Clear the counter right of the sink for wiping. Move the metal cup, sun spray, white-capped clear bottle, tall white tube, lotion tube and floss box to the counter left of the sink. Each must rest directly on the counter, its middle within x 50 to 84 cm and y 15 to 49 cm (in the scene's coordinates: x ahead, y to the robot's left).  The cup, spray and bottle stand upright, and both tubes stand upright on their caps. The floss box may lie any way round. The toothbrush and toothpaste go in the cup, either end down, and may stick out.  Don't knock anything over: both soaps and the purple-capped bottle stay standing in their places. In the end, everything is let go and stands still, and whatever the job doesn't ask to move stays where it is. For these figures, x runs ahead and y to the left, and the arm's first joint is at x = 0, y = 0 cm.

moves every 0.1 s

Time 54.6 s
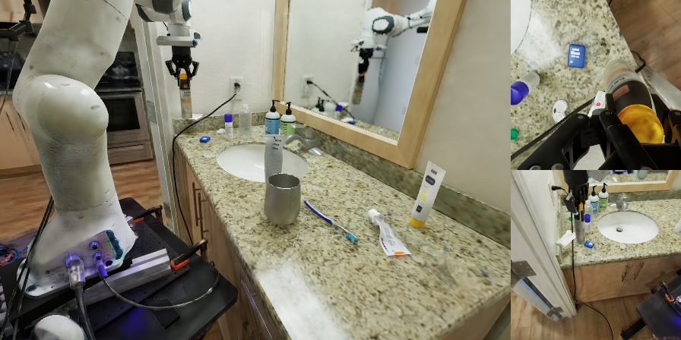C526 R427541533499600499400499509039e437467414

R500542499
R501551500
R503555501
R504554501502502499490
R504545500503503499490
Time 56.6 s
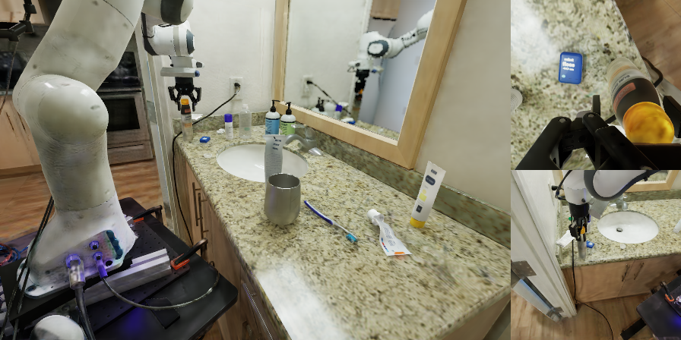C526 R428567533499600500400499510063e440471417

hold
hold
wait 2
R499492501
R499484501
R499471501
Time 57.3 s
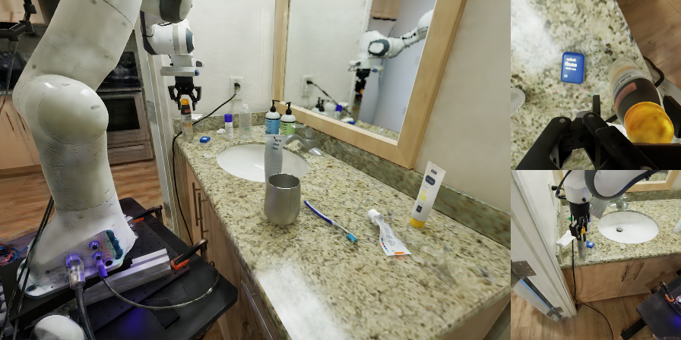C526 R428566533500600501400500510063e440470416

R498459501
R497451499
R495447496497500503500
R495460495497499504500
R496474495496498504500
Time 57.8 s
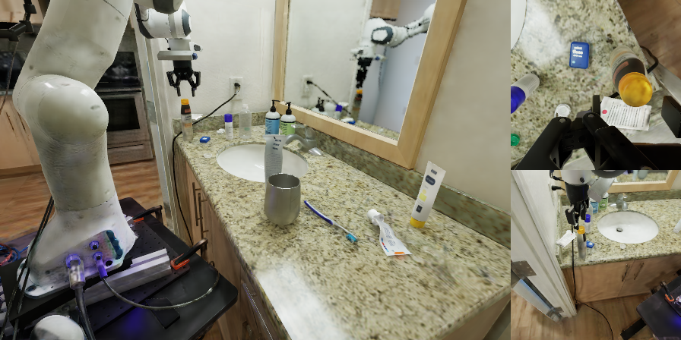C526 R429551534503600503401502512063e437467413

R496487495496498504482
R496495495496497505482
R495497496496497505486
R495497496496497505500
R495497496496497505500
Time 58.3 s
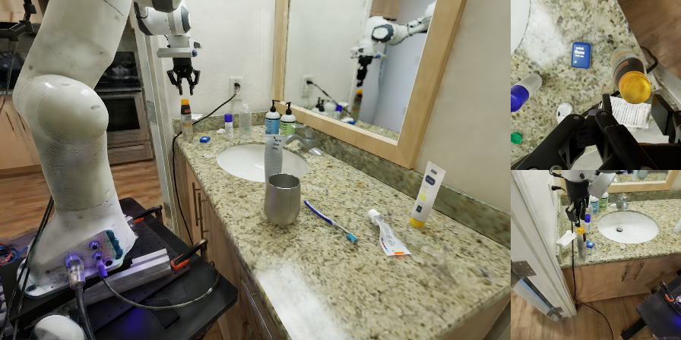C526 R429550534503600503401503512045e436467413

R495497496497497505500
R495497498498498504500
R497499500498499503500
hold
R499501501
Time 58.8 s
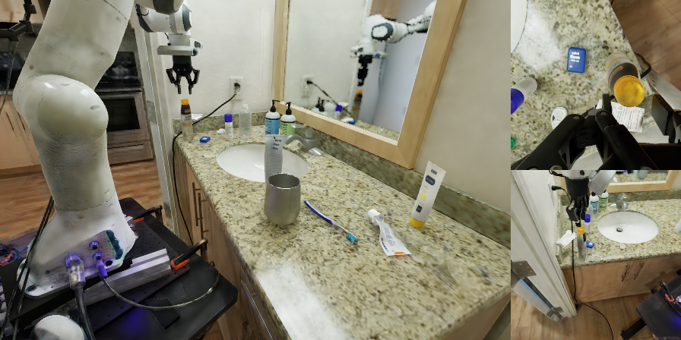C526 R428549533499600499400500510045e437467414

R500501501
R500501500
hold
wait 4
R511501495500502498500e499496495
R539505481498509496500e499489486
